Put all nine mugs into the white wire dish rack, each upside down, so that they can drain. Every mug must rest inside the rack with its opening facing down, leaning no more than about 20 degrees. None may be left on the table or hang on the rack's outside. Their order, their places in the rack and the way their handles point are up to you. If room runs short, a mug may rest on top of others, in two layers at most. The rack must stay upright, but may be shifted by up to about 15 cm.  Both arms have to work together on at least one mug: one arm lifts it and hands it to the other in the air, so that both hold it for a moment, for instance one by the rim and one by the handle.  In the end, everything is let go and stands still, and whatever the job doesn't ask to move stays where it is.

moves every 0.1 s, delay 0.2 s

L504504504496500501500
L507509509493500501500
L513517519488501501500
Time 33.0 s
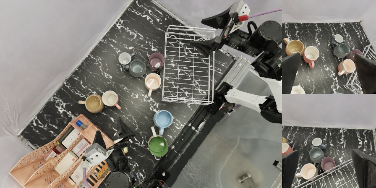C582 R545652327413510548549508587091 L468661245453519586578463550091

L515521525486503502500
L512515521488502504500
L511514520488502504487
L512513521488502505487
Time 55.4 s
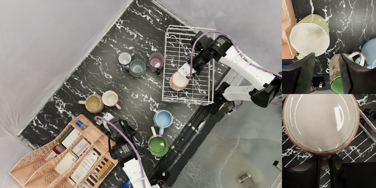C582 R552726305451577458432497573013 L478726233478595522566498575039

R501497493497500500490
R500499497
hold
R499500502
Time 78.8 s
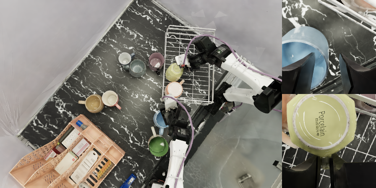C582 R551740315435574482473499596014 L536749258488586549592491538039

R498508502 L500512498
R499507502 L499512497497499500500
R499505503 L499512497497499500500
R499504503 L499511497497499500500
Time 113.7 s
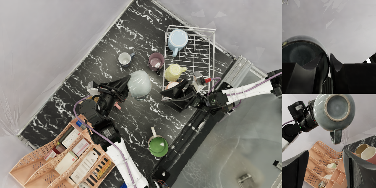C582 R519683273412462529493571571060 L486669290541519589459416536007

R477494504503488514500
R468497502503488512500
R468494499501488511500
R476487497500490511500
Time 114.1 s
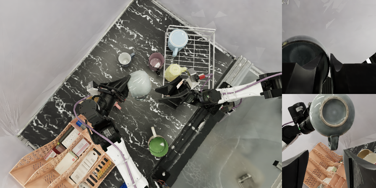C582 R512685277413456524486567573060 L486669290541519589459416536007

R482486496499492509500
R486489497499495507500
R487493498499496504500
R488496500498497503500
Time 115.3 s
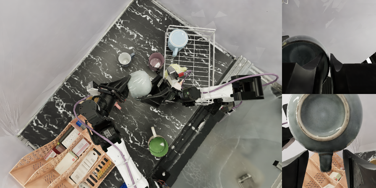C582 R495684276416449516475564573060 L486668290541518590459416536007

R499502501499499499490
R499502501
R499502502
R499502502
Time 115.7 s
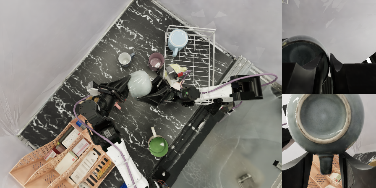C582 R495683276416448516474564573045 L486668290541518590459416536007

R499502501499499499460
R499502501498499499460
R500501501499500500468
R501500501500501500485 L500503500
R501500501500501500484 L501503500
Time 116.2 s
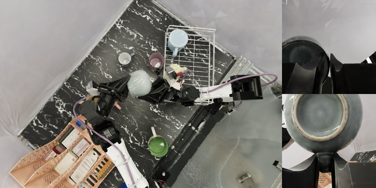C582 R494684276415449515474565572017 L486668290540518590459416535007

R501500501500501500484 L500503500
L500503500
L500503500
L500503500
L500503500
L500503500
L500503500
L500503500
L500502500
L500502500
L500502500
L500502500
L500502500
L500502500
L500502500
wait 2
R499501501 L501501499500500499526
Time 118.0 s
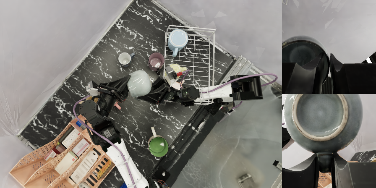C582 R494684275415449515474565572017 L486668290540518590459416535007

R499502501 L501501499500501499526
R504511503500500497490 L496500496500501500522
R510516503501498495490 L490499494500501501500
R517518510502498491490 L480501492501500503500
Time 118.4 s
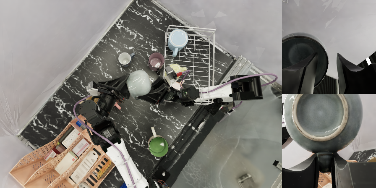C582 R494685276415451516476565572017 L486668289541518589458417536031

R522517517503499487490 L469499491503499505500
R524515524506500483490 L474509499504499514500
R524516525508500479490 L482521509503498522500
R525504520509498482490 L496540520499499527500
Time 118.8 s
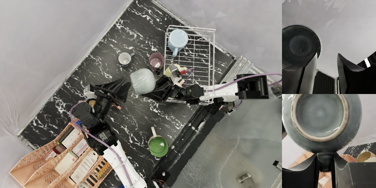C582 R500691281411459517484566574017 L482668286541520589458417538032

R526492516509496485490 L502553528495498529500
R527485514509496487490 L504557531494497531500
R527482514509495487490 L504556531494496533500
R528483515509496487490 L503552529494496534500
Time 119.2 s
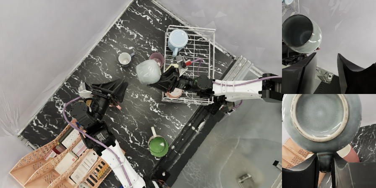C582 R508696292404479521503562578017 L482671287538525589478409535032

R529481515509495487490 L501549529494496535500
R533481514509495487490 L500548528494497534500
R535482513509495487490 L500548527494497534500
R524480504507494492490 L495542521494497526500
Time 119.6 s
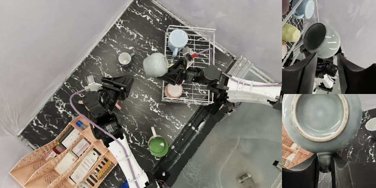C582 R518699301403498523518555582017 L488680293531537588504407538032

R524481503508494492490 L495540521494497525500
R526481504508494492490 L495538521495497526500
R524478505508494494490 L496535520495497523500
R528474510509497495490 L499536521495498524506
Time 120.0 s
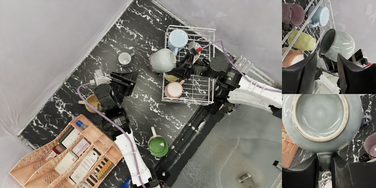C582 R528702306404516523528547583017 L491687297524546586525412540032

R529474508510495494490 L499535522495499525506
R525475506510494495490 L496534520495498524500
R527479508510495494490 L497535520495498524500
R528483508510494492490 L497535520494498525500
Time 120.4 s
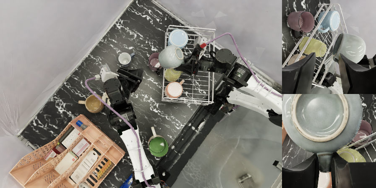C582 R537704311408528526536540584017 L494691300518551584539418541037

R526484507509494493490 L496533520495498524500
R527485509509494492490 L497532520495498525500
R527488510509493491490 L497535519495498525500
R525490510508493491490 L495533518495498524500
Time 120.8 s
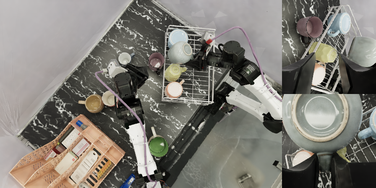C582 R550706318415542532546529584017 L498696304510556583556429542037

R526494511508493491490 L496532519495498524500
R526498510508492490490 L496530520496498525500
R526499510507492490490 L496530519496498525500
R525503509506491491490 L496530519496498525500
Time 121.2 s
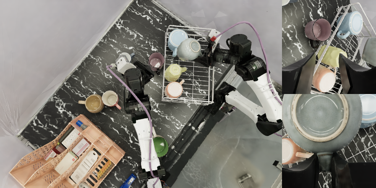C582 R562710323424554536552518584017 L501701307503559581569441541037

R523507507505490492490 L496528520496498525500
R521511506504490492490 L495527521497497524500
R511505503504490496490 L493524517497497520500
R507511505504491497490 L494526518497497522500
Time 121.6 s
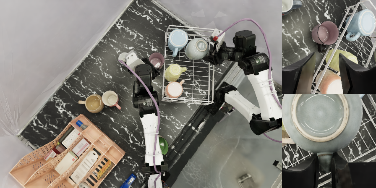C582 R575717327435566537554507584017 L505706311494561579580455540037

R506519508504493497490 L496525523499497526500
R503519508502495499490 L495522521499497523500
R495514507502496502490 L500530524498498525500
R486505508504496505490 L501534526498498527500
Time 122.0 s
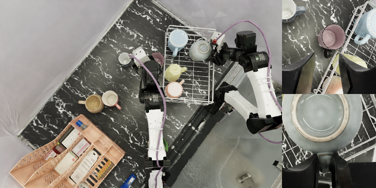C582 R581723327440572534550501586017 L507710314486561578586469539037

R484498509505497507490 L495529522499497523500
R485493509505497507490 L495532519498497519500
R486488508505498507490 L492530517499497516500
R486486508505498508490 L491528517499497514500
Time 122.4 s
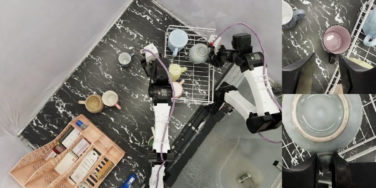C582 R581730327442575532549501587017 L511718318479561577592485536037

R487487507504498507490 L491529517499496513500
R487487506504498508490 L492530515499496512500
R488488505503498507490 L493527513499496510500
R489489503502498507490 L493521511500497508500
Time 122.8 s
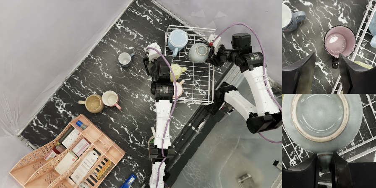C582 R581729328441574533549499587017 L510723321476561576593493535037

R491491501501498506490 L492521510500496507500
R493493500500499504490 L491524509500496506500
R496495500 L491526509499496506500
R498496500 L490528508499496506500
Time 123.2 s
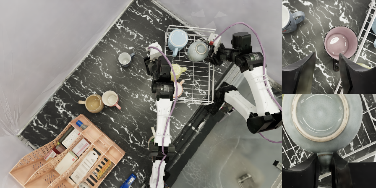C582 R579728329438570534548500588017 L511726322475560576594495535037

R500497501 L491527507498496506500
R501497501 L491527506498496506500
L492524506498496506500
L492523505498496506500
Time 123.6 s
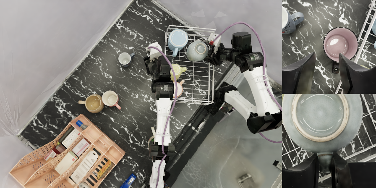C582 R578727329436569534548501588017 L511727323475560576594495535037

L492523505498496505500
R501502499 L491522505498496505500
R501502499 L491521504498496505500
R501502499 L493516502498496504500
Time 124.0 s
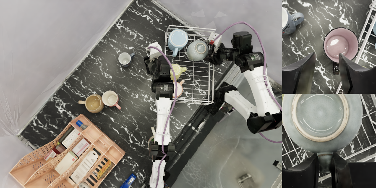C582 R578726329436569534548501588017 L510728324474560576594496535037

R501502499 L495507500499497503500
R501502499 L498499500
R501502499 L500494500
R501502499 L502495500
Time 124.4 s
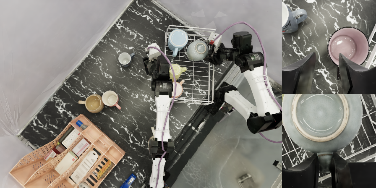C582 R578726329436569534548501588017 L508734324469561573592501538037

R501501499 L502496499
R501502499 L503496499
R501501499 L503497499
R501501499 L502497499
R501501499 L501497499
R501501499 L501497499
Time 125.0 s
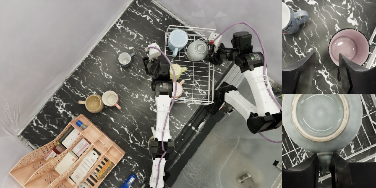C582 R578726329436569534548501588017 L508734325468560574592501539037

R501501500 L501497499
L500497499
L500497499
L500497499
L500497499
L500497499
L500497499
R500505502501501499490 L498499503502501499500
R499509503502501498490 L496500507503501499500
R495518504502502497490 L494506513504500499500
R492527504501502496490 L493507520506500499500
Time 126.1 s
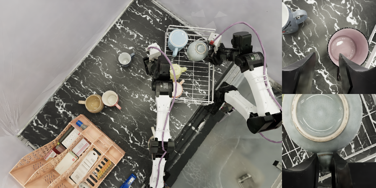C582 R578726329437570534548501588017 L508735324469561573593501538037

R491532504500503496490 L492517521505500500500
R492531506500504497490 L491528521503500500500
R493527509501504498490 L491536517
R495519511502504499490 L492531513499499501500
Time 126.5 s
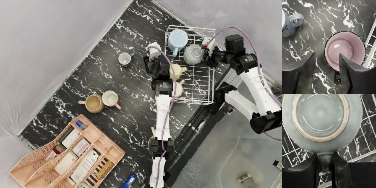C582 R575734327439573531546501589017 L509735327471559576593499537037

R495516510502504499490 L493525512
R495513509502503500490 L493519511
R494514507502502500490 L493517509500499501500
R496515505 L493517509
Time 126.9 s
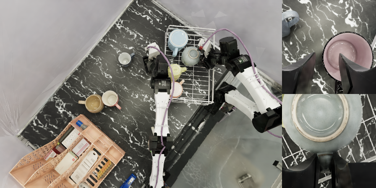C582 R574739327441575531547500588017 L508743329471560574593499537037

R496514505501502499490 L493519508
R497511505 L493520505
R497510506 L493517505
R497511505 L493517505
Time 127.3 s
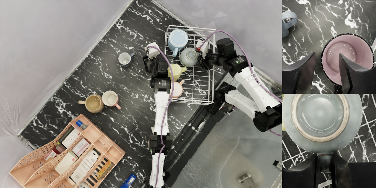C582 R572743327442575530547501588017 L508744330471560575593499537037

R498512505 L493518504
R498510505 L493517504
R499507506 L493518504
R499505506 L493518503
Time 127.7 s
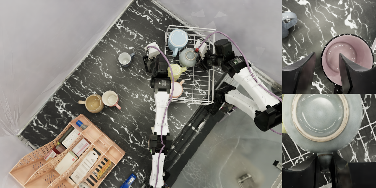C582 R572744327442576530547501588017 L508743330471559575593499537037

R499505506 L494515502
R500505505 L496508501
R500505505 L498499501
R500504504 L500493501
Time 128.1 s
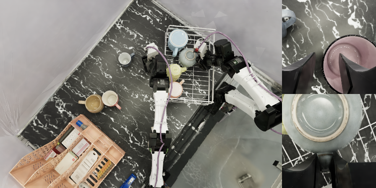C582 R571745327442575531548500588017 L507749331470560574593500537037

R500502503 L501492501
R500500503 L501492501
L501492501
L501492501
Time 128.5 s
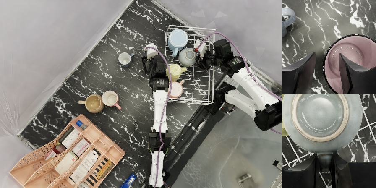C582 R571746328442575533549499587017 L507750331470561574593500538037

L501492501
L501493501
L501495500
L501498499
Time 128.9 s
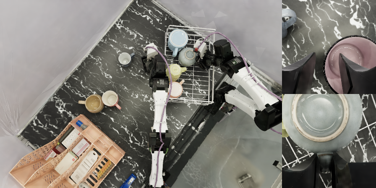C582 R571746328442575533549499587017 L506749331470560574593500538037

L501499499
hold
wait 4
R500501498499500500528 L501501499499500500462
R500502498498500499528 L501502498499500500462
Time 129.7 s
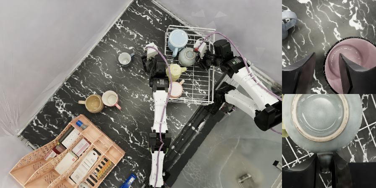C582 R571746328442575533549499587017 L506748332470560574593500538037

R502493497499499500525 L501497493497500500476
R507486494 L500494487495500500492
R509481490497498500500 L500488482494500498492
R511477485496497500500 L500481478494500495492
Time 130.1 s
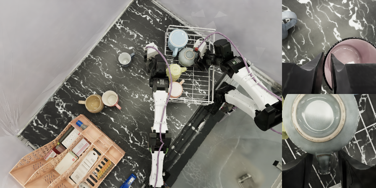C582 R571745329442574534549498587043 L507748331470560574593500538009

R516476481495497499500 L494467477501499489492
R519476476493498497500 L487455479508497483492
R511469470491500501500 L480445482516496478493
R500463463489502505500 L477433491524494475493
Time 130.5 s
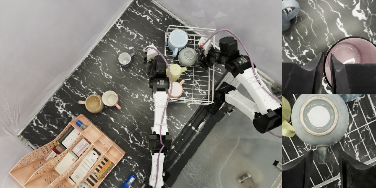C582 R572735330439570537549497587043 L506748325472567569593500538008

R485460460488505511500 L481426498530494473493
R475459461488508517500 L487422501532495473493
R470472459483509519500 L496423501533497472493
R471483462480512519500 L501425500532498472493
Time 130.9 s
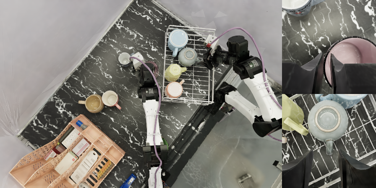C582 R570721325434564538550500587043 L497741315478567571587481546008

R482494477483512512500 L505438504527500478493
R481495481484512513508 L505440503525501478493
R479497483483512514508 L504441501525501477493
R485501487486511511506 L505449500522502481493
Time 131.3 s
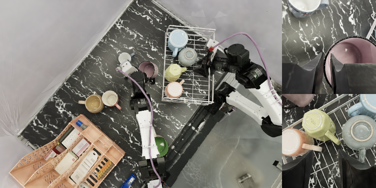C582 R560712313422554533549520585044 L494730311486558580578456546008

R480496484487510513506 L503444497523502479493
R478491487487511516505 L502438496525502478493
R473489483485511519508 L503435491527503475493
R471487482484510522505 L502432488527504473493
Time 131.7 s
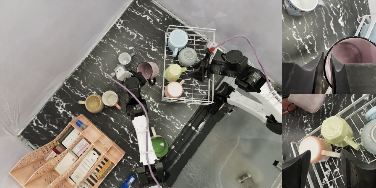C582 R553709307416546530549537579054 L493726308493553585568440543008

R471485485483512523500 L501430487529505473493
R471483488483512523500 L501430486529507473493
R472482489482512524500 L501433483529509473493
R473481490482512524500 L501434480528511474493
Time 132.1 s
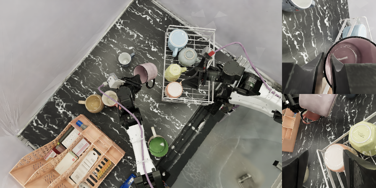C582 R544705297408531525539557572060 L491719303501542591550422536008

R475483491482512524500 L499436476527512475493
R476482491482512524500 L498436473527513476493
R478480492481512524500 L496438471526514478493
R479480493481512524500 L495441470525514480493
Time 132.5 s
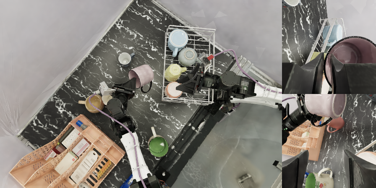C582 R537700290404516523527573562060 L487713298509529595532408525008

R482478493480511524500 L497446473522513484493
R484477493480511524500 L499451475519512488493
R486477492480510524500 L505458481515511493493
R486479490480510523500 L509466486512509497493
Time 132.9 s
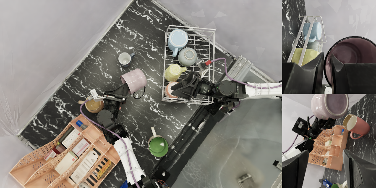C582 R529694282403496525508589546060 L480704291518509598510401508008

R485484492483508518500 L510473489509507499493
R485486496487508513500 L510478491508506500493
R487488501490507509500 L508480492507505500493
R491488502492506507500 L507481492507504501493
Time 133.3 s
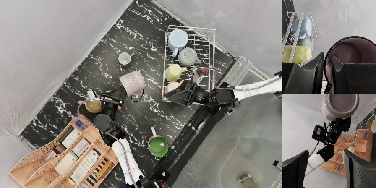C582 R523689275406483529492595530060 L480699289522502597505400501008

R493489501494504505500 L506483493506503501493
R493493502496503502500 L503485495505502501493
R492499503498503500500 L501489497504501501493
R490504502499503498500 L499496499
